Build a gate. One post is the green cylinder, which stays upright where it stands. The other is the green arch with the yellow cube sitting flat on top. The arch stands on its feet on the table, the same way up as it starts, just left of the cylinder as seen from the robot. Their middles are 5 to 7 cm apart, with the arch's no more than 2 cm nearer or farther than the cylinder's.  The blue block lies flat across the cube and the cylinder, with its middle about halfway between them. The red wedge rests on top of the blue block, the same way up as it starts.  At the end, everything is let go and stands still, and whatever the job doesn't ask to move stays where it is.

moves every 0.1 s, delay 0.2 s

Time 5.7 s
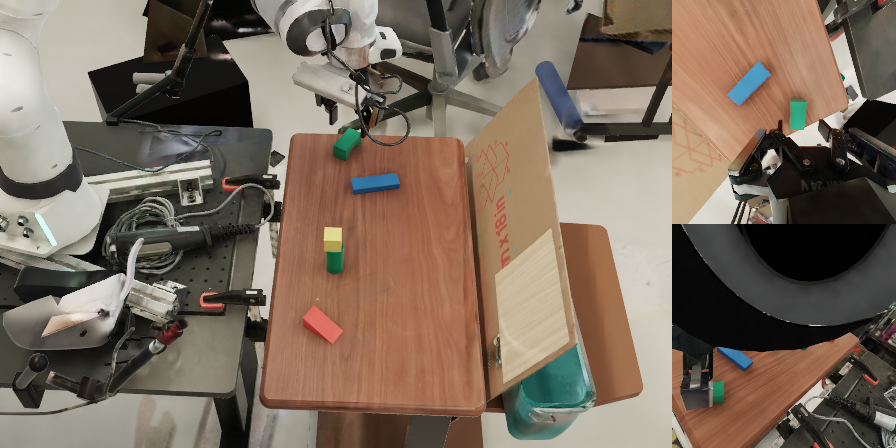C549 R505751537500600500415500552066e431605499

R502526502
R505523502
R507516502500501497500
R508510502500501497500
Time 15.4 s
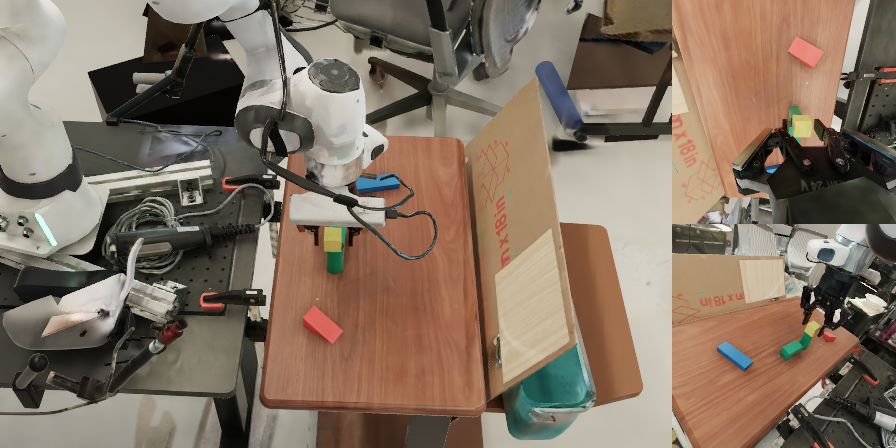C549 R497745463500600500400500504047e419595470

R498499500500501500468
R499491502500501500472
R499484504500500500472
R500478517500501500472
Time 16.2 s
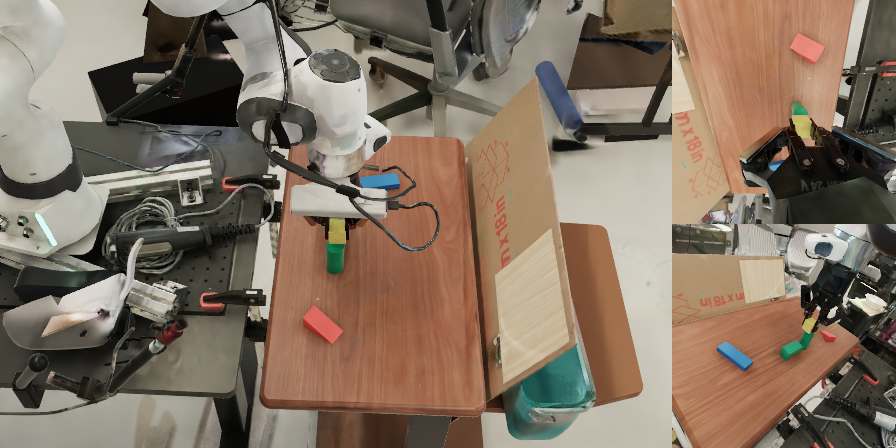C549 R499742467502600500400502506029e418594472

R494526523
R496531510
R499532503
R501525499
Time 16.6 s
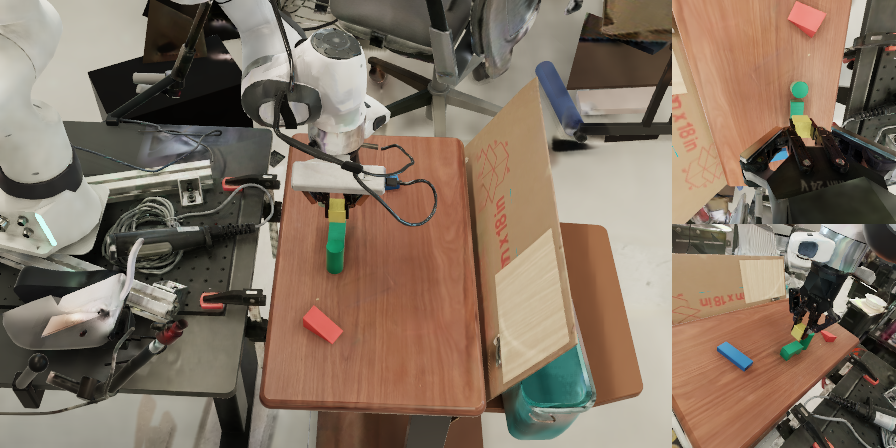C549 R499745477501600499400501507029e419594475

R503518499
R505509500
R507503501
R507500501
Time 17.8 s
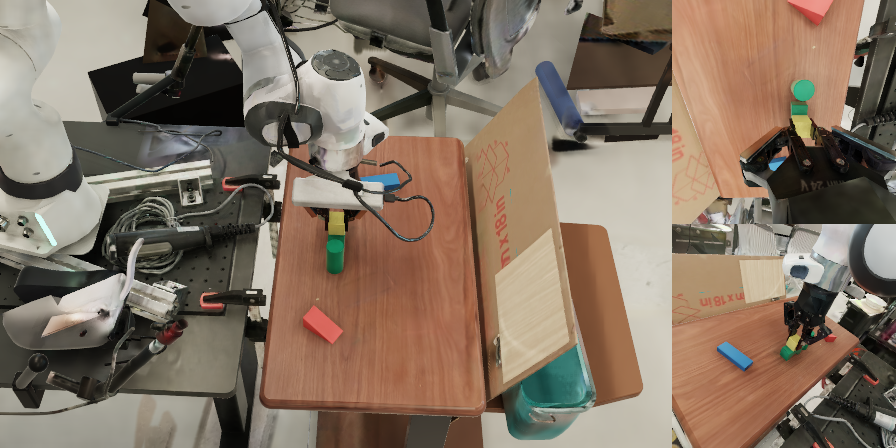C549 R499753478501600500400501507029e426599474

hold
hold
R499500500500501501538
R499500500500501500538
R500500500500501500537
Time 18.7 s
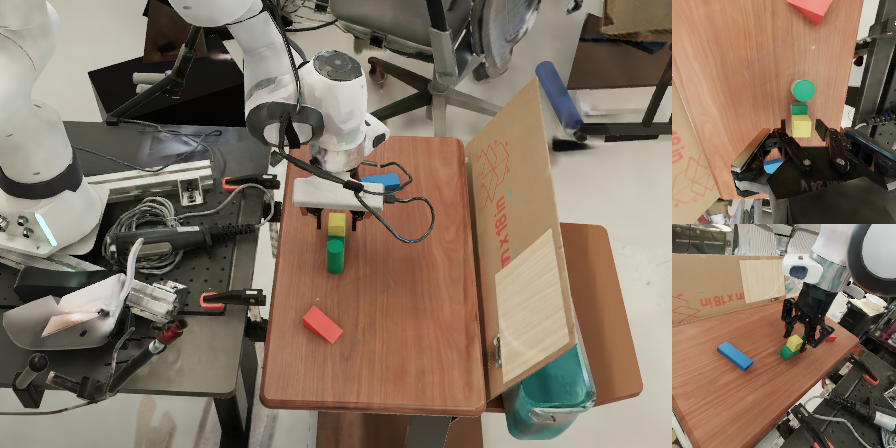C549 R499753478500600500400500508061e426599474

R503460508500508500500
R506461517501517499500
R509465526501525499500
R511477535502533499500
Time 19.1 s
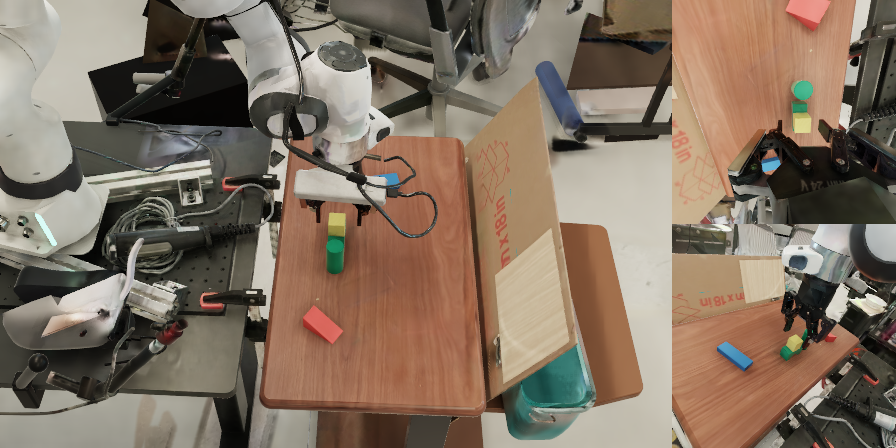C549 R500748478499600499401500513067e424597475

R514487540502539500500
R516496541502543500500
R518501540502545500500
R521511539502546500500
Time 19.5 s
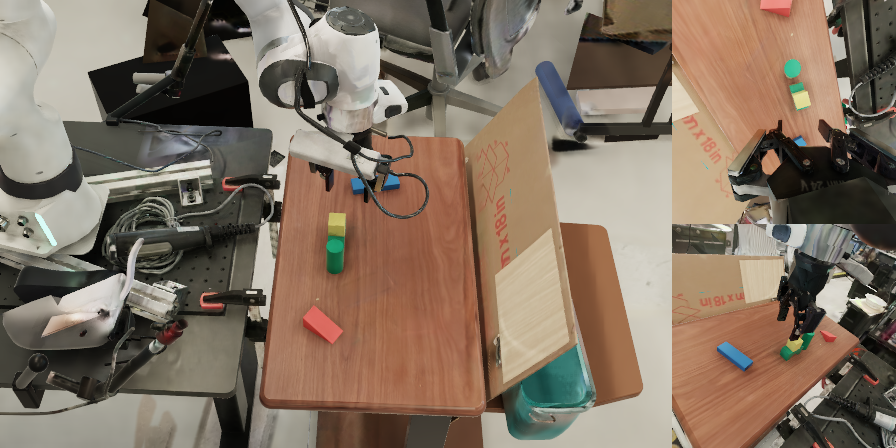C549 R505741487501600498410501544066e421595479

R522519539502546501500
R522528538503544501500
R522535536503543501500
R520535531502537501500
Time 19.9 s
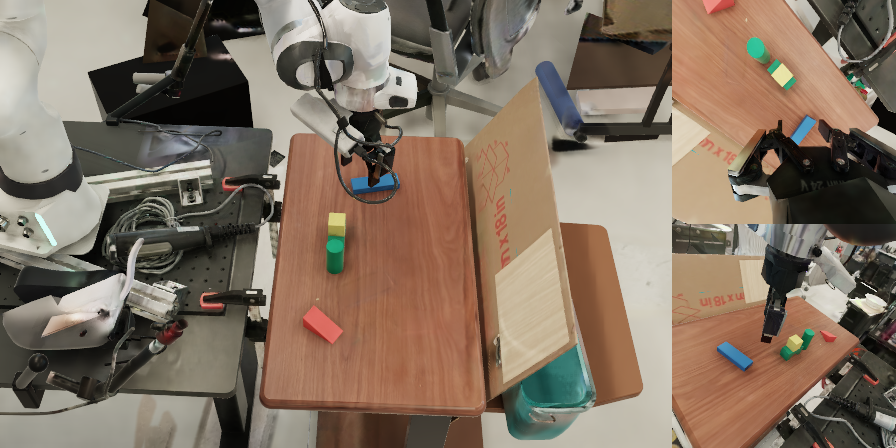C549 R510742499501600498439502579066e425597484

R520533527502532500500
R517526520502524499500
R514520515502518499500
R511512509502512498500
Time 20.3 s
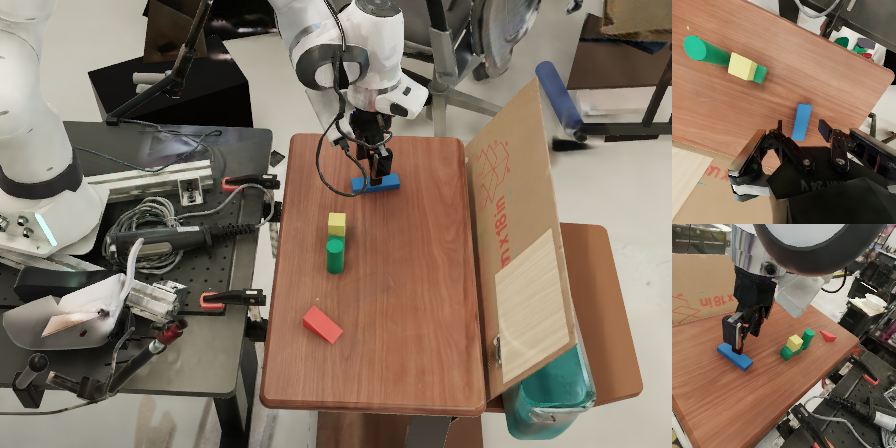C549 R514750508499600498471502596066e432604490

R508507505502507498500
R506504503503504498500
R504503503503503499500
R503503502503502499500
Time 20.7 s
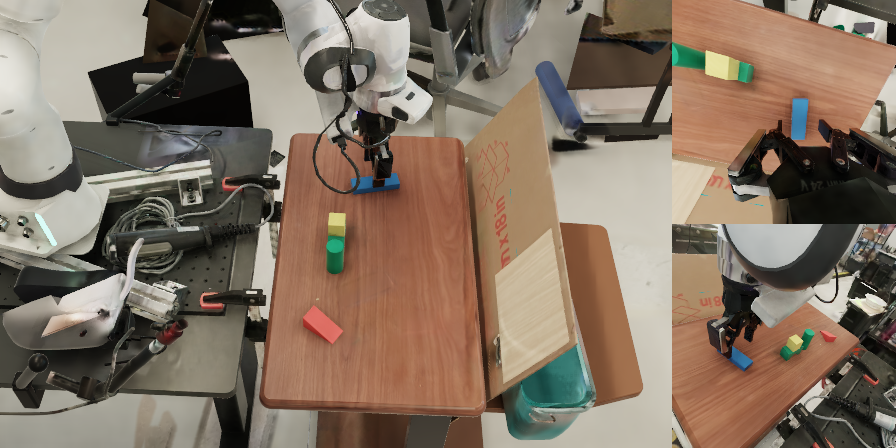C549 R516754510499600497482502598066e435607493

R502504503503502499500
R502504502
R501503501
R500502500
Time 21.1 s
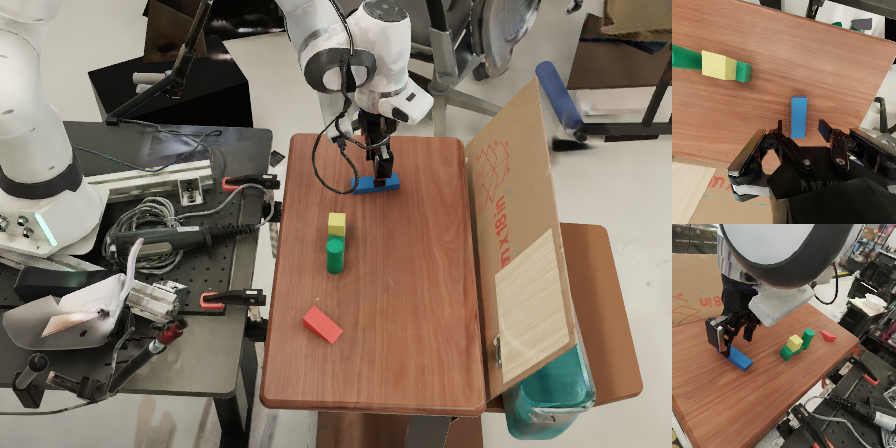C549 R517754511499600499484501599066e435607493

hold
hold
hold
hold
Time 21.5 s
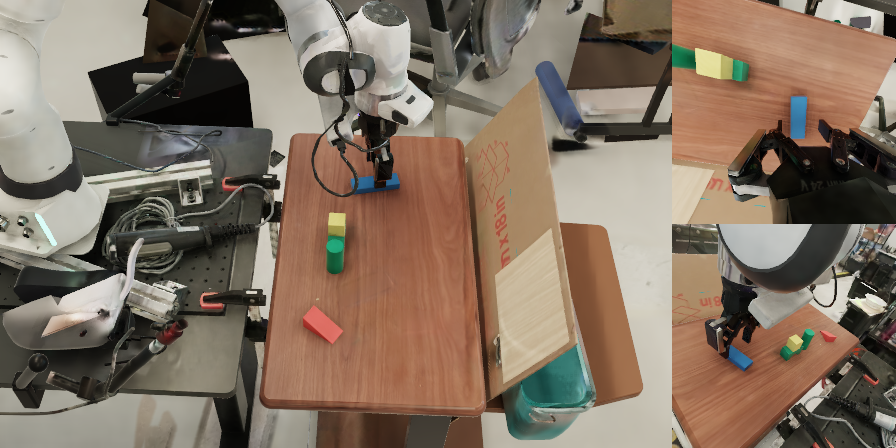C549 R517755511500600500484500599066e436608493

R500504500
R500509500
R500515501
R500520501
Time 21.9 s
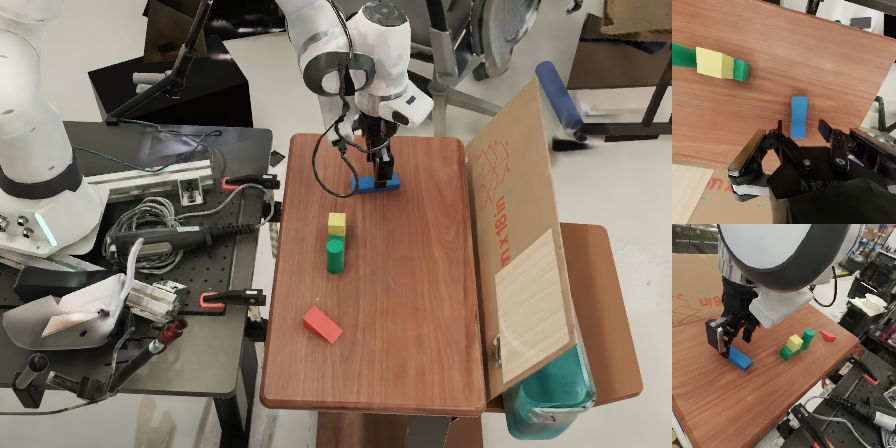C549 R517755511500600500484500599066e436608493

R500519501
R501517502
R502510502
R503505502
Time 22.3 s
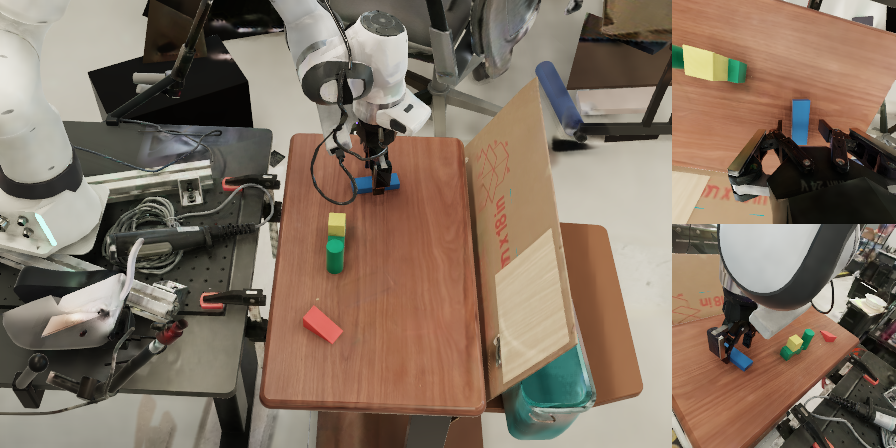C549 R517760510500600500484500599066e438610493

R503502502
R503500502
R502500502
R501501502
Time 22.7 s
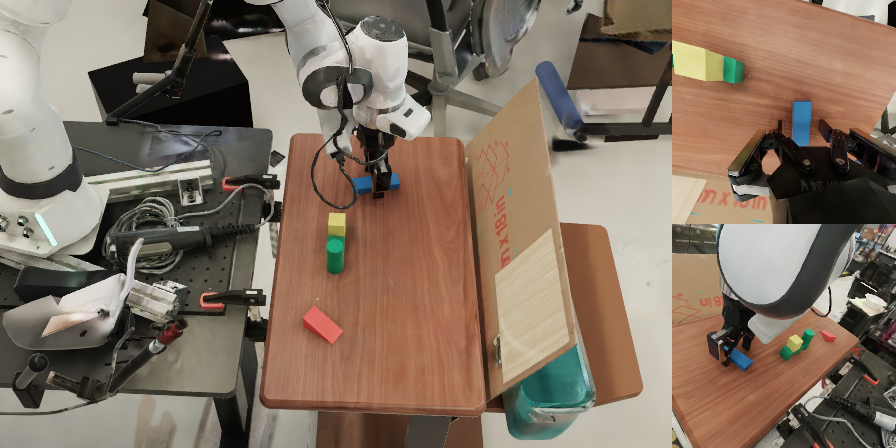C549 R517761511500600500484500599066e439611494

R500501501500500500460
R500502501500500500460
R500501501500500500460
R500500501500500500460
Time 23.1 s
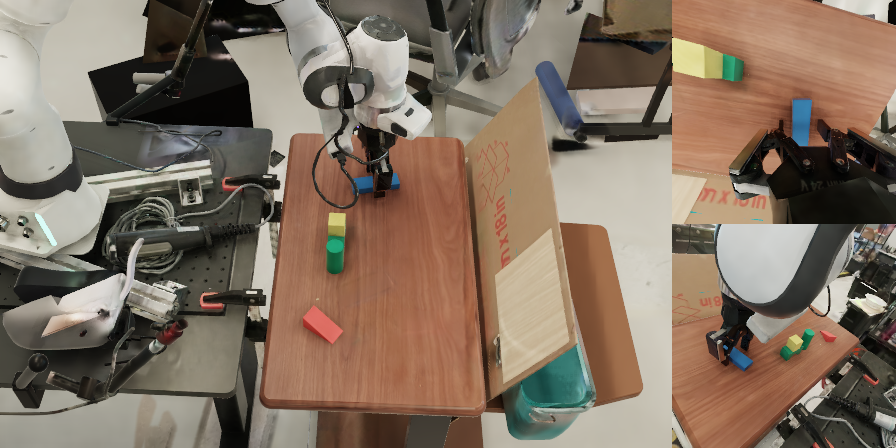C549 R517761511500600500484500599058e439612494

R500499500500500500460
R500499500500500500468
R499491498500501500470
R499482497499503500470
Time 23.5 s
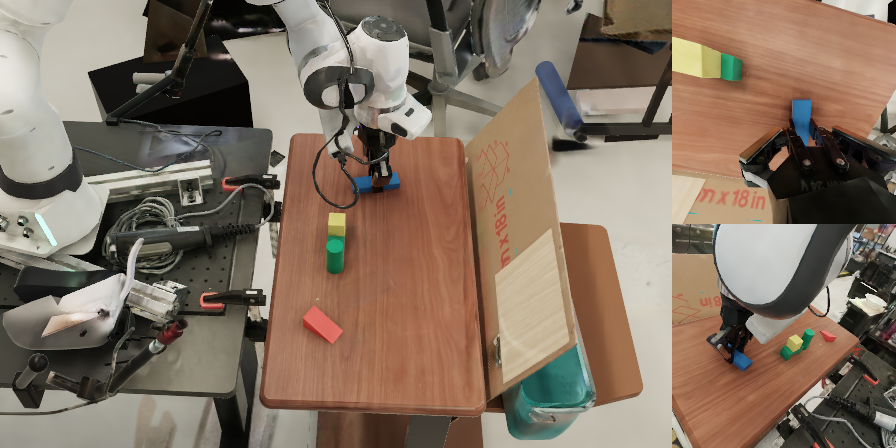C549 R518762511500600500484500599030e440612494

R495463492499510500470
R491446486499518501490
R483439475499529501490
R474439467499538502490
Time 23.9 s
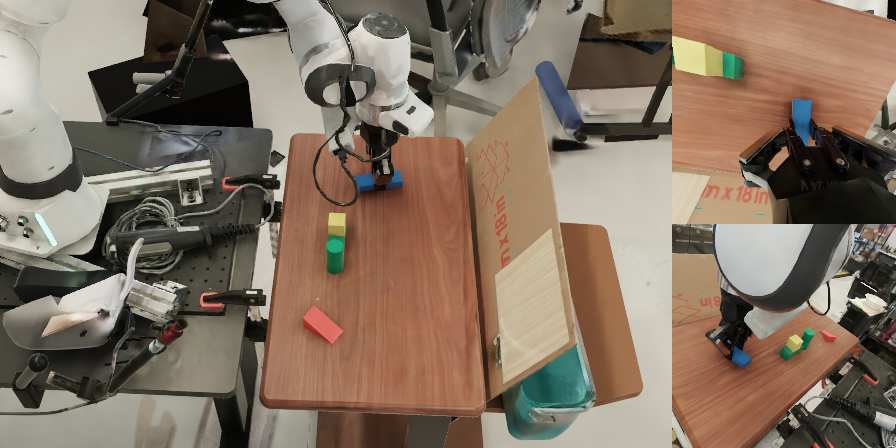C549 R519759511501600501488500599030e438610493

R467454463500544502490
R463469462500547502490
R462482463500549502490
R462490464500549502490
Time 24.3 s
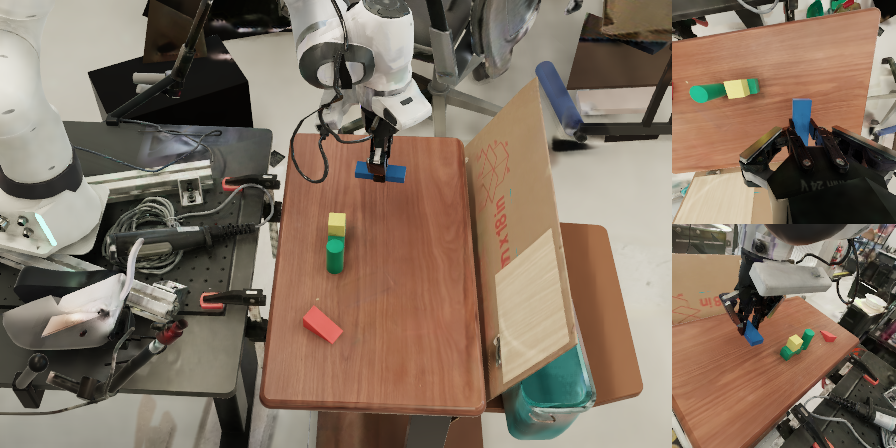C549 R518744501502600500525499597030e430602490

R465493466500550502490
R468493467500550501490
R470492467500550500490
R471492467500550499490
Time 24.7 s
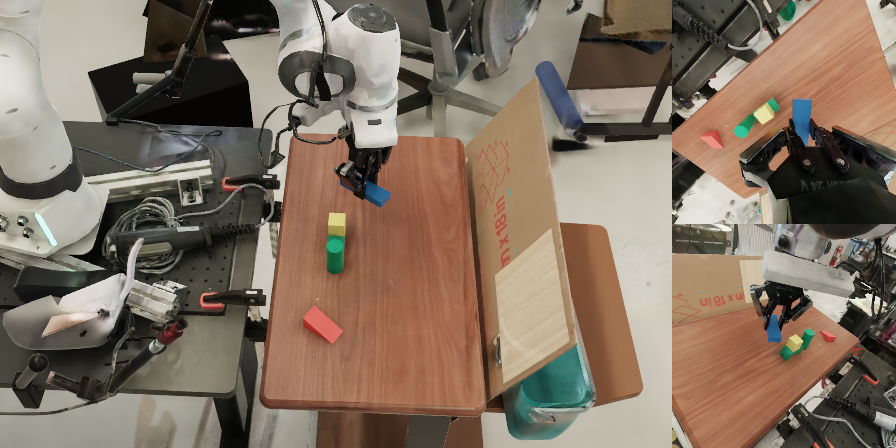C549 R511743489500600500568500573030e425598488

R472491469500548499490
R473491471501546499490
R476492478501540499490
R479493482501534499490
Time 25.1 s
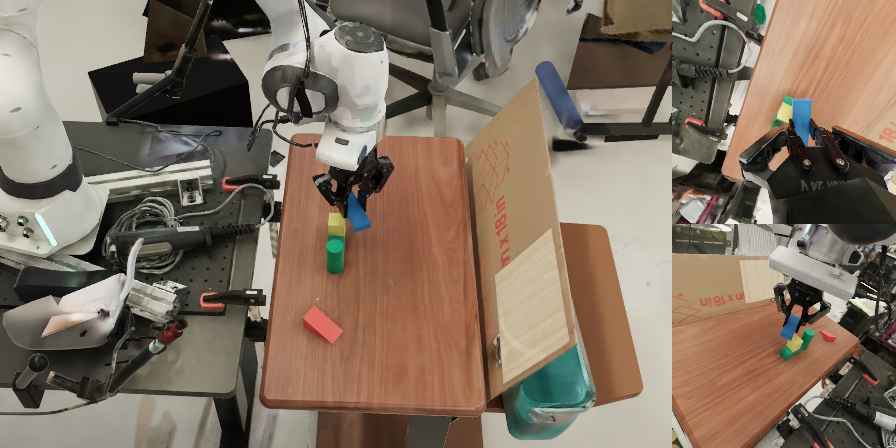C549 R505743477499600499595501532030e422596487

R482499490501525499490
R485506496501518499490
R488508501501511499490
R491510503500506499490
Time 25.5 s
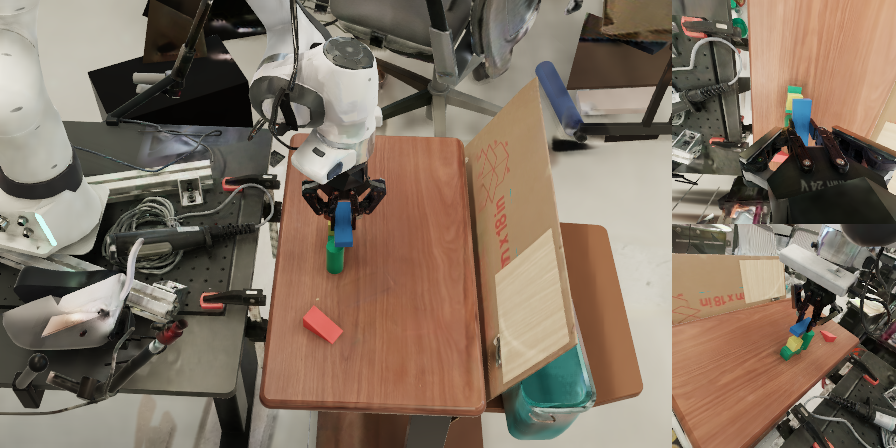C549 R501743470499600500600501501030e421595486

R494507503500504499490
R495504504
R495502504
R496500504
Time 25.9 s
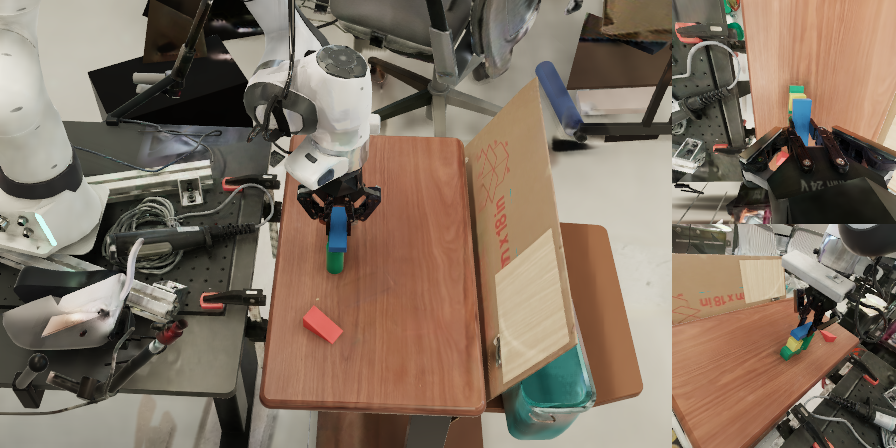C549 R499746469499600500600501495030e422596486

R496499504
R496499504
R495499504
R496499503
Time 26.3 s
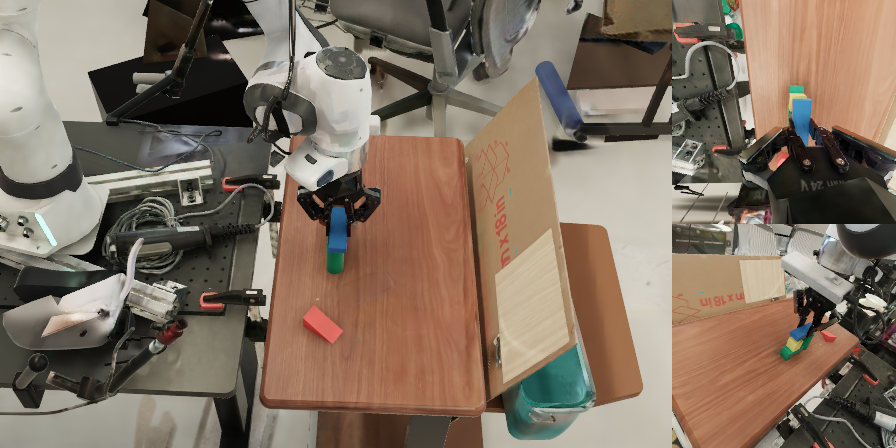C549 R499746469500600500600500494030e422596486

R497498502
R498497500
R498497499
R499497499
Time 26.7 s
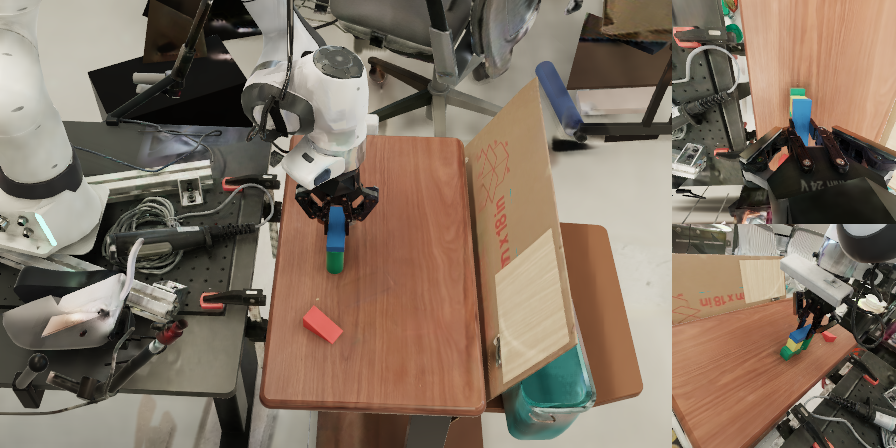C549 R499747470500600500600500493030e422596487

R499497499
R500497500
hold
hold
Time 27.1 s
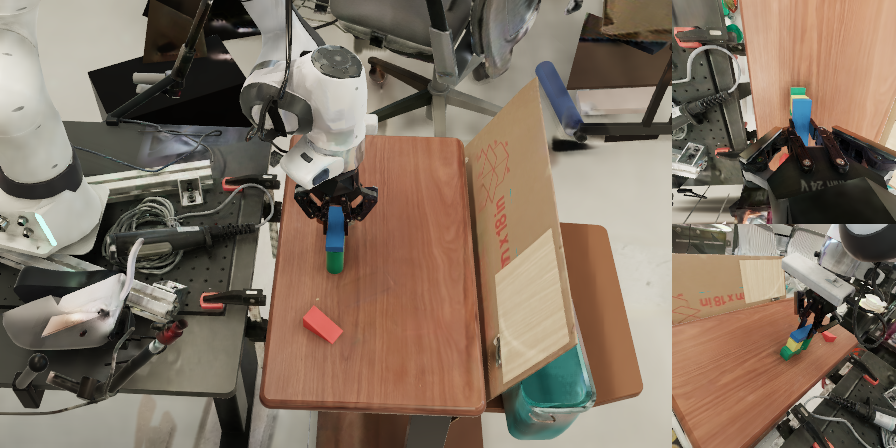C549 R498746470500600500600500493030e422595486

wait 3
R499502500
R499504500
R499504500500499501536
R500504500500499501536
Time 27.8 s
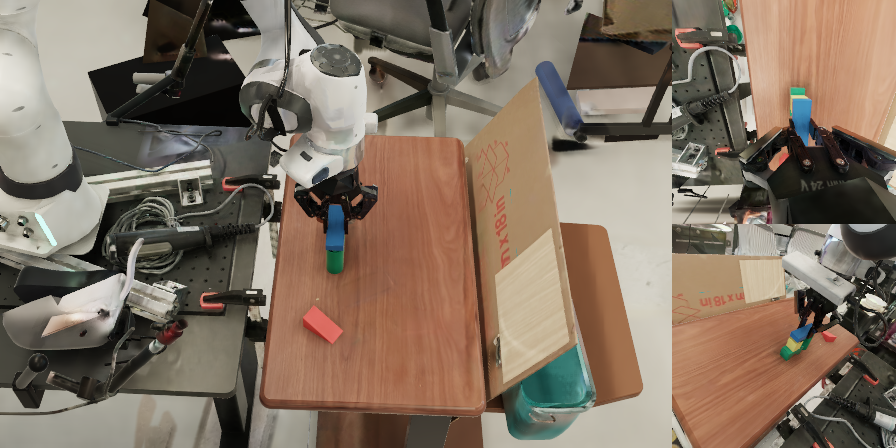C549 R498746470500600500600500493030e421595486

R501503500500499500536
R501503500500499500527
R501493499500499500517
R501482499500499500508
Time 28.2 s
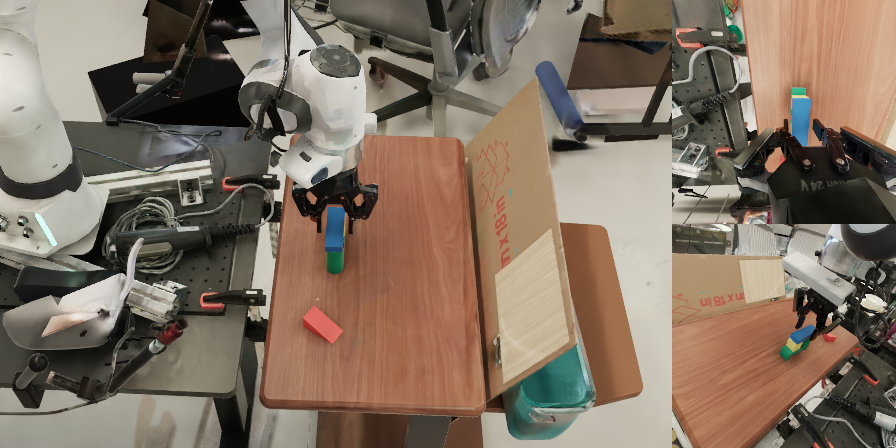C549 R498746470500600500600500493053e421595486

R499470493500494500500
R497460486500489501500
R492463471500478501500
R488471459500469501500
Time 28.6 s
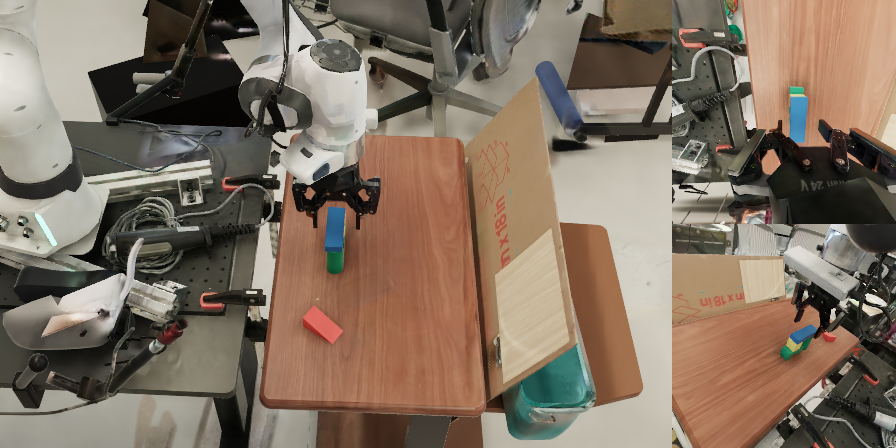C549 R499742469501600500600499495067e419594485

R485488446499460501500
R482503438499455501500
R482521436498453502500
R485535437498452501500
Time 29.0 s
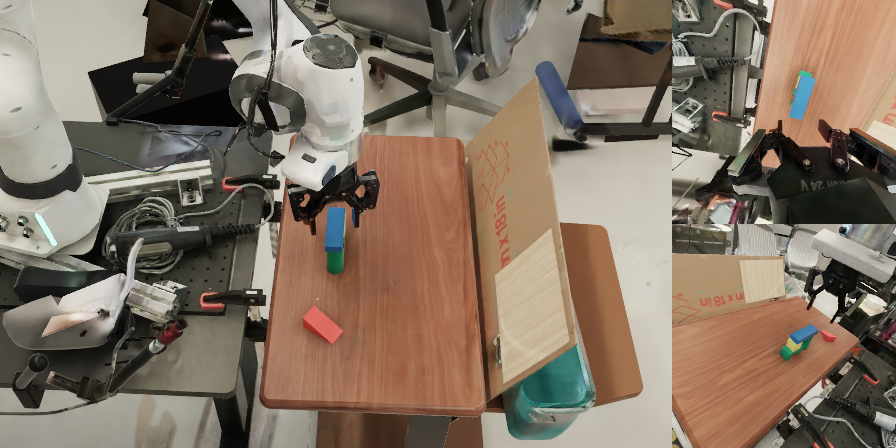C549 R497734459501600501597499525067e413591480

R492544446499458500500
R496550454499463500500
R500544466499472500500
R506536474499479500500
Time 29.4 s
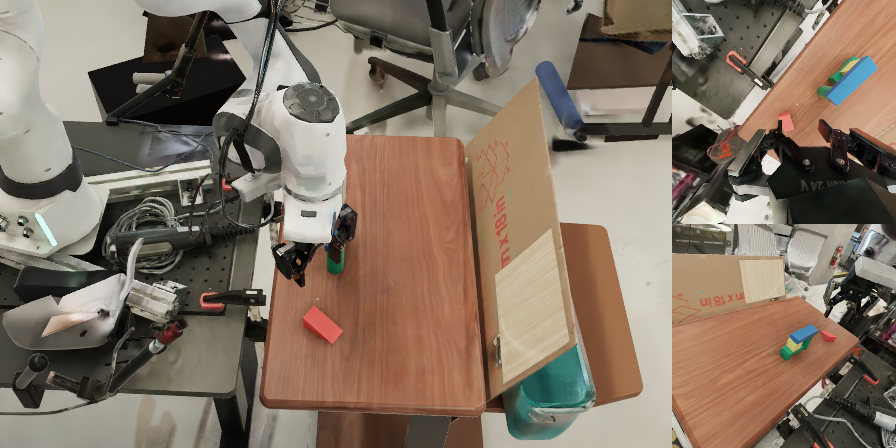C549 R490741441500600501576499565067e416592475

R510523484499487499500
R512514490499493499500
R512508494499496499500
R511506495
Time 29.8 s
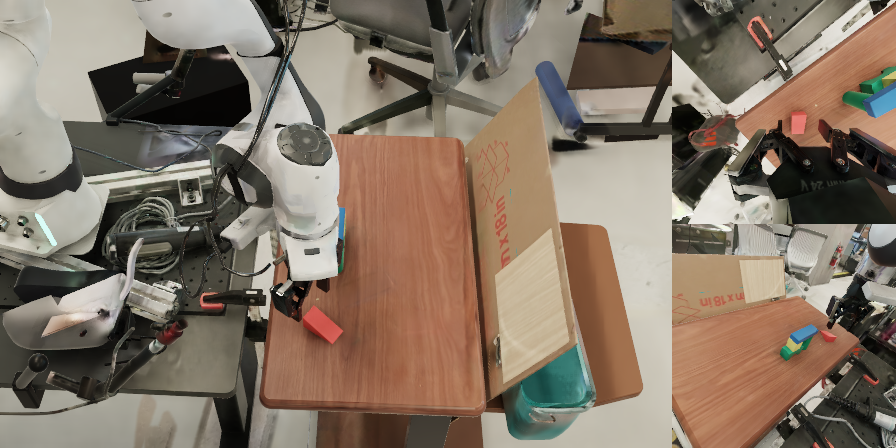C549 R488750434499600501561500579067e423597472

R510506495
R509506494
R507506495
R505506495
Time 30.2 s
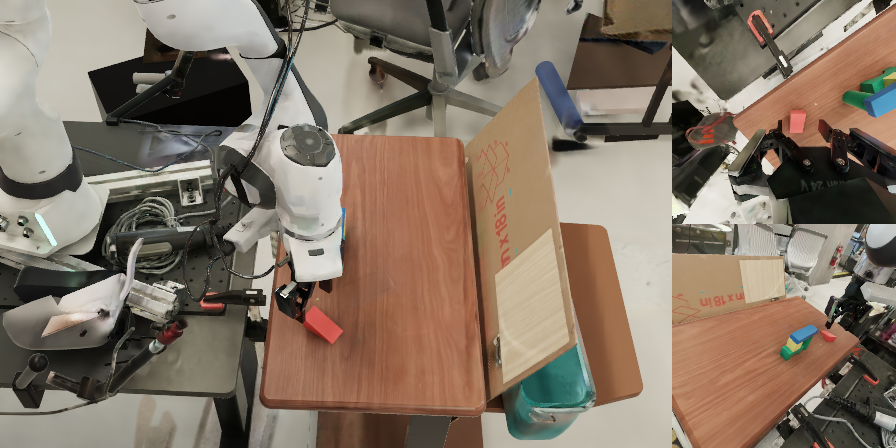C549 R489750434499600500559500580067e424597472

R503504497
R501502499
hold
R500498501
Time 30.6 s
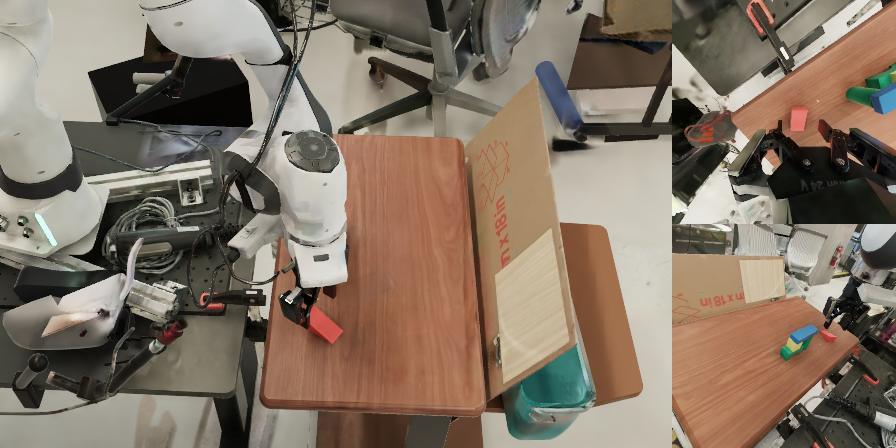C549 R491752432499600500559501581067e426599471

R499498501
R499498501
R499498501
R499498501
R499498501
R499498501
R499498501
R499505501
R499512501
R499521501
R498529500
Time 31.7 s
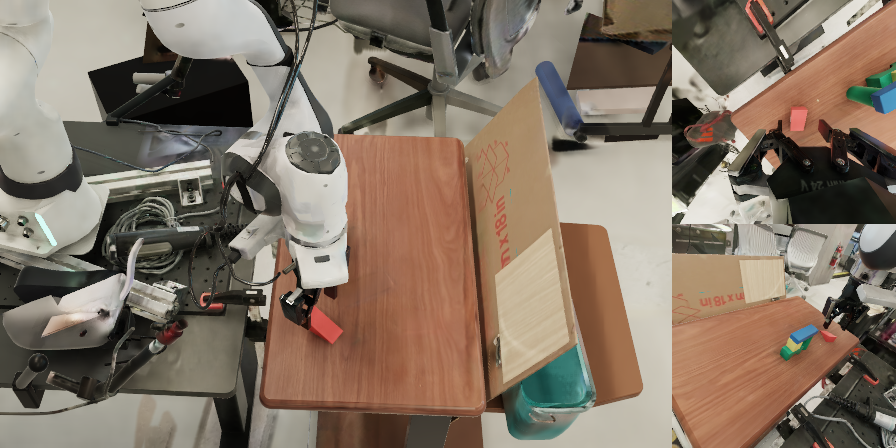C549 R491752433500600500559500581067e427599471

R498530499
R499528498
R501520497
R503513497
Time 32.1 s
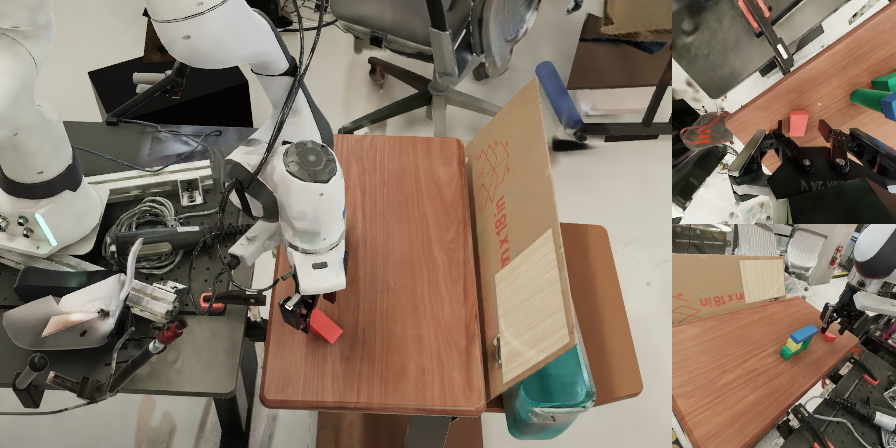C549 R490757434500600500559500581067e429602470

R503508497
R503505497
R502505498
R501504498
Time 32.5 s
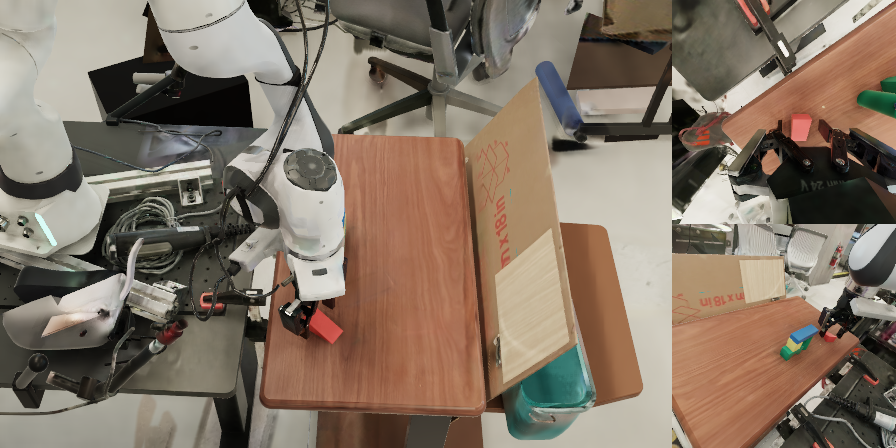C549 R490760433500600500559500581067e432604469

R501503499500500500460
R500502500500500500460
R500500500500500500460
R500499500500500500460
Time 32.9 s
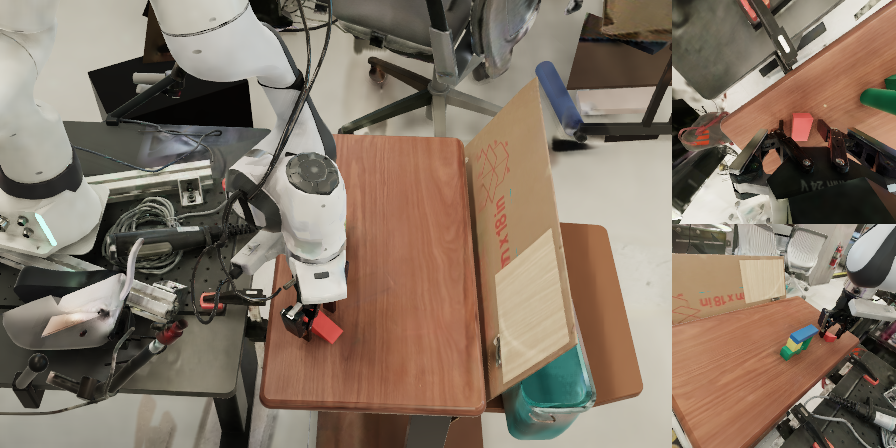C549 R491762433500600500559500581058e433605469

R500498500500500500460
R499498501500500500468
R499490502500501500470
R500482504500502500470
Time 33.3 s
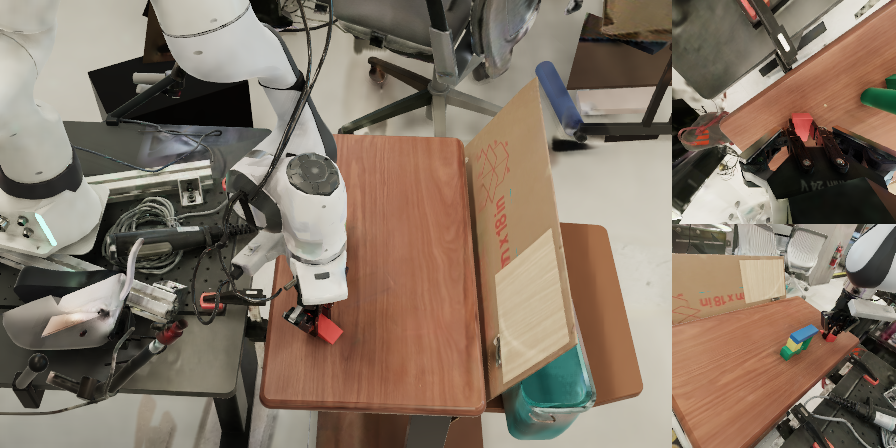C549 R491762433500600500559500581031e433605469

R501461514500510500470
R502441525500517500490
R502429545501528501490
R499425561502536501490
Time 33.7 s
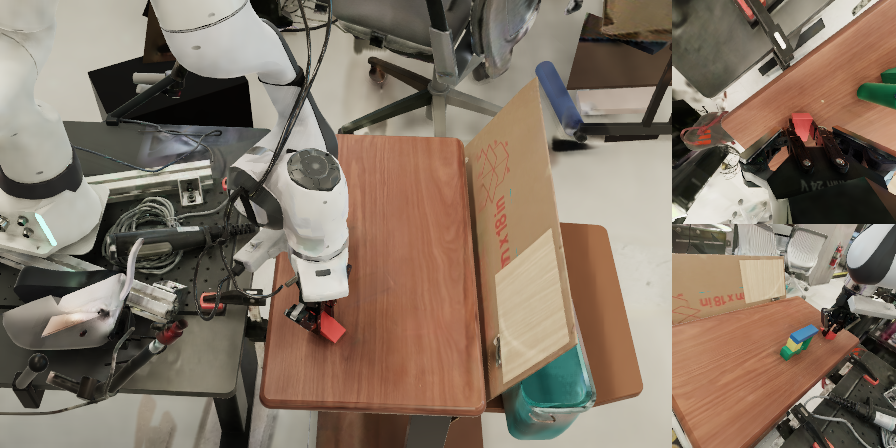C549 R493758433501600499563500578031e431603470

R496436571502542502490
R493449573502546502490
R491468568501546502490
R491483561501545503490
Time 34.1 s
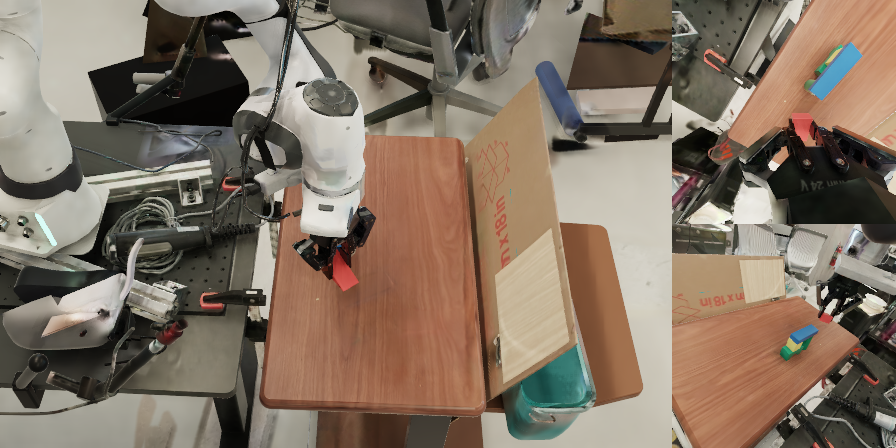C549 R499739448502600500586498551031e419594478

R490500549500538503490
R490511538499532504490
R490519524499523504490
R492524515499517503490
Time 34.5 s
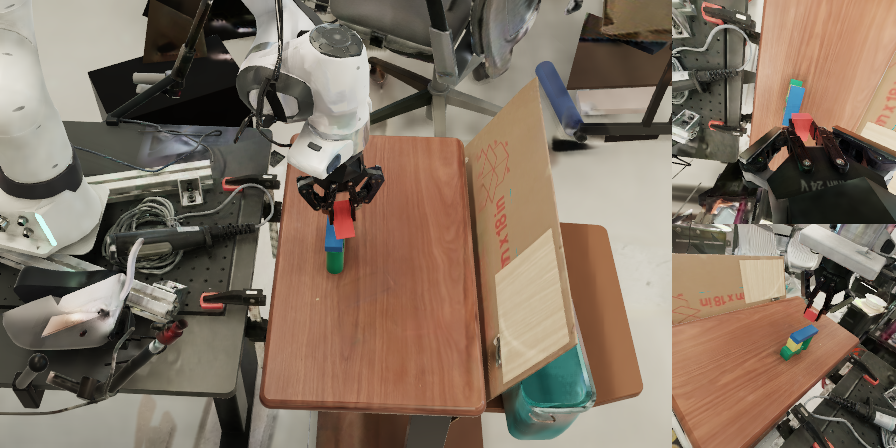C549 R501734468503600501599497512031e414591483

R494522508499511502490
R496519504499507501490
R498512502499505501490
R499506502499504500490
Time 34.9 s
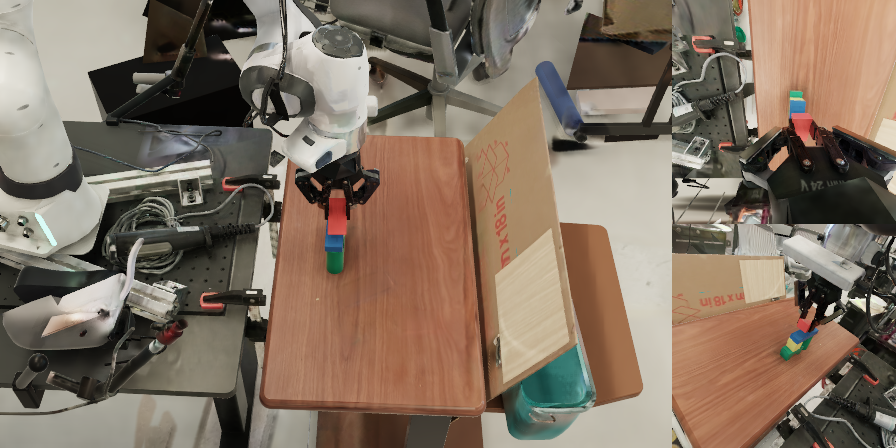C549 R499740472500600501600500497031e416593486

R500502502499503500490
R500500503
R499500503
R499500503
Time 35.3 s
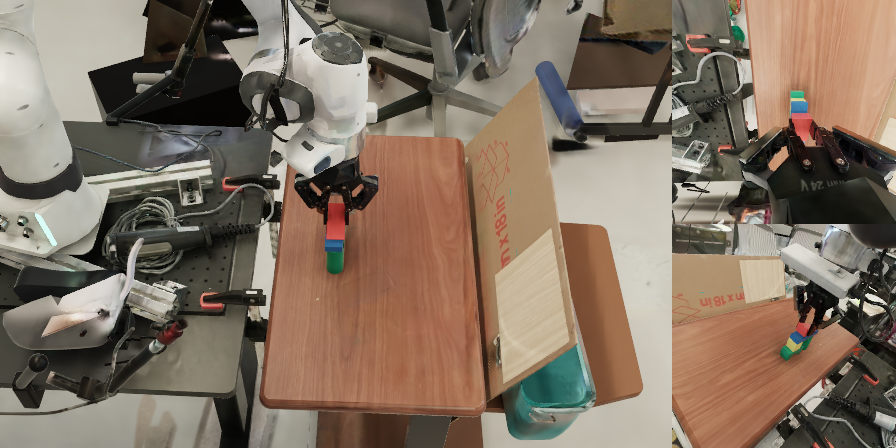C549 R499742472500600500600500495031e418594487

R499500503
R499500502
hold
hold
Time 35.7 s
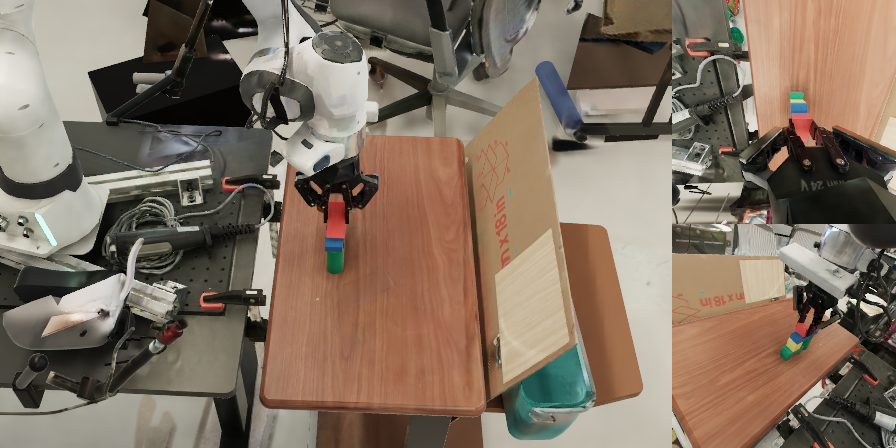C549 R499742473500600500600500493031e418594487

R499500497
R499500497
R499500498
hold
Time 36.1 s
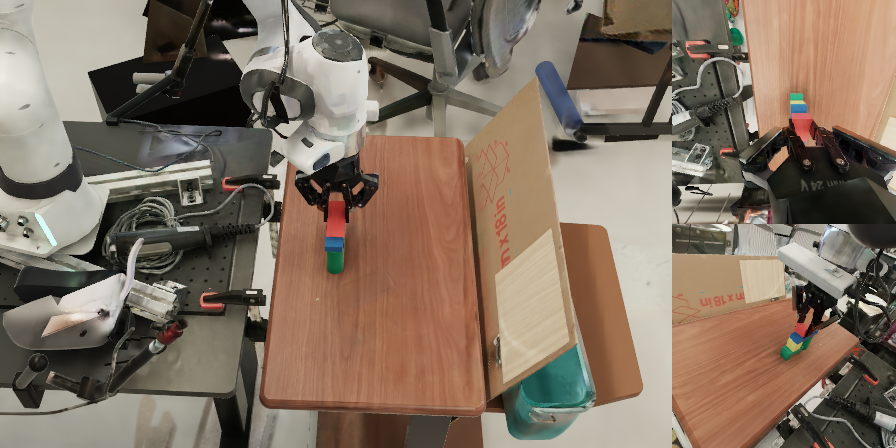C549 R499742473500600500600500492031e418594487

hold
hold
hold
hold
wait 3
